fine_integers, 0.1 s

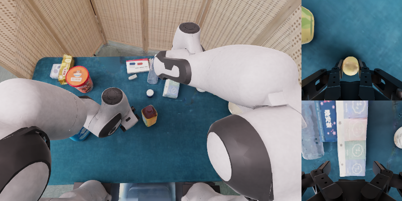R 565 -127 109, -3 2 -100, -21 -98 -1, 85. L 359 121 19, 0 0 -100, -66 75 0, 28. Camera 147 -11 849, 37 0 -93, 2 -100 1
56495,-12734,10947,-31104,3355,429,8497,35921,12130,1912,-11109,29335,51,2831

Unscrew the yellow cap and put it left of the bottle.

56496,-12628,9641,-31282,3226,-70,8467,35921,12130,1911,-11116,29340,21,20
